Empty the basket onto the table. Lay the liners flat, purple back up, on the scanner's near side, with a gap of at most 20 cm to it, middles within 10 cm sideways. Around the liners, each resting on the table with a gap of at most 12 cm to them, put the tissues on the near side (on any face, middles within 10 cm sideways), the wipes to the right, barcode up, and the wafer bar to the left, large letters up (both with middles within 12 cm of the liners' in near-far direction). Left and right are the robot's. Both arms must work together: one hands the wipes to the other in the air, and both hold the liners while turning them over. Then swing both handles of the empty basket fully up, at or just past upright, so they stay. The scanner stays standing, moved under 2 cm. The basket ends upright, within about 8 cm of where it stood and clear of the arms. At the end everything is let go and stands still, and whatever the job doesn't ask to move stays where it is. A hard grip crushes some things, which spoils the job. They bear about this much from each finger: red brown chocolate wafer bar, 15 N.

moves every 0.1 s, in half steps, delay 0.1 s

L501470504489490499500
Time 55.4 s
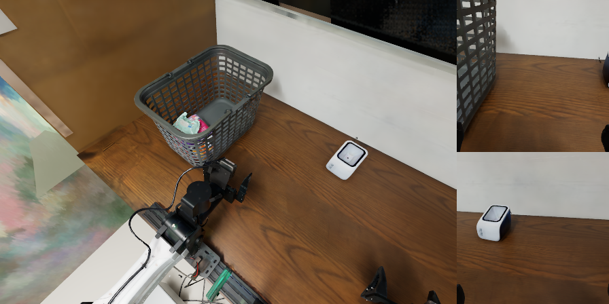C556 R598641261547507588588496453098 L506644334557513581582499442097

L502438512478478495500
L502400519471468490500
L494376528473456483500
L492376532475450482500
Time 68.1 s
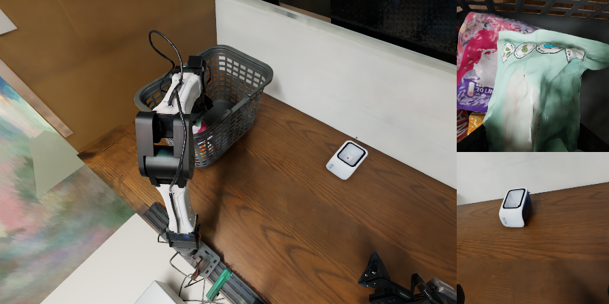C556 R595641269535526590588523459098 L469645388490593535566480572059

R479454532508488529500 L548368500529518466500
R478452533508488529500 L552372494529520466500
R475456533508488529500 L554374487529520466500
R477458532508488529500 L553374486529520466500
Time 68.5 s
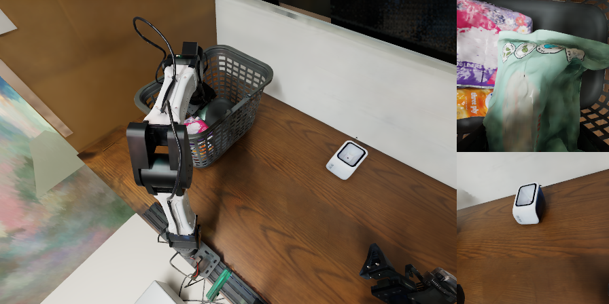C556 R593638273527531591585536462098 L476633385507591541567465566059

R477456532507488531500 L556374481529520466500
R478456533507488531500 L560376475529522466500
R478454533507486531500 L559378471528522467500
R477456532507486531500 L565380466527522466500
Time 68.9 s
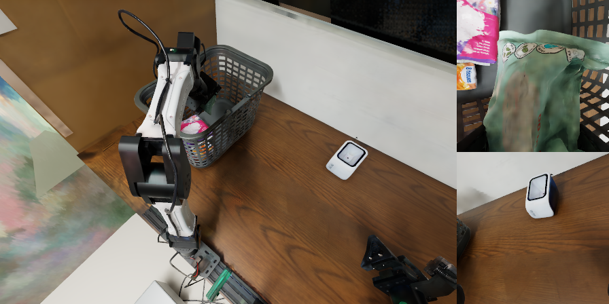C556 R591636278517535592579551466098 L484621381526585545565450557059

R475454533508486532500 L571384461527524466500
R477454532508488529500 L573390454525524464500
R477454532507488531500 L581398448522524464500
R477456532507488531500 L585408442518524462500
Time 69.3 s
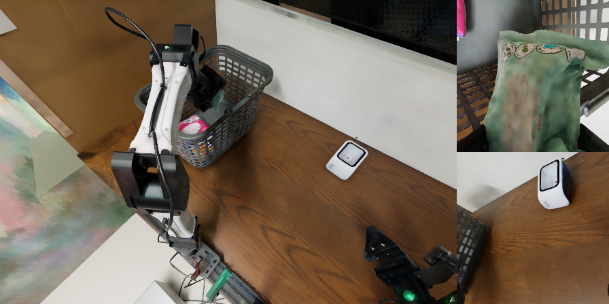C556 R589635283508538592571563468098 L493611375542577548562437547059

R475454533507486531500 L585420440516524462500
R475456533507486531500 L585440440511524463500
R475454533507486531500 L588454437507524464500
R474454531507486531500 L588460434504524463500
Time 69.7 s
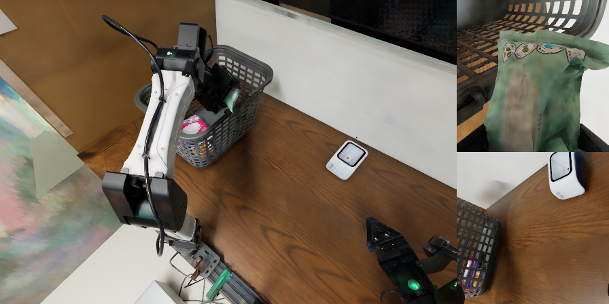C556 R587633287498539592562573471098 L505605367558568545557427537059

R478458523508488522500 L562462453503516472500
R478458523508488522500 L561466451502516470500
R478456528508488522500 L567472449503518469500
R478452533508488527500 L580478436501522466500
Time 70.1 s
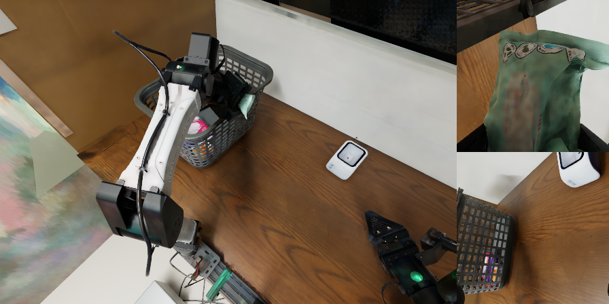C556 R585631289491539592554580472098 L514605362568561541552421533059

R482454525508490519500 L558472448499518473500
R482454525508490522500 L557474447499518473500
R480452529508488522500 L564476446500520472500
R478454533508486527500 L574482433498524468500
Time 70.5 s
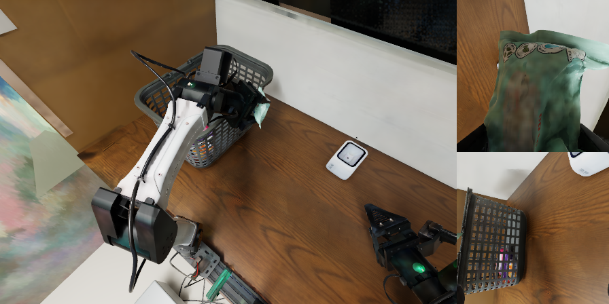C556 R583629293483537591543586473098 L526607354579552533545415529059

R476452534508486529500 L573482428497526467500
R475452533507486531500 L569484427495526465500
R475452530507486531500 L562484427495526468500
R477450532507486531500 L560484424493528469500
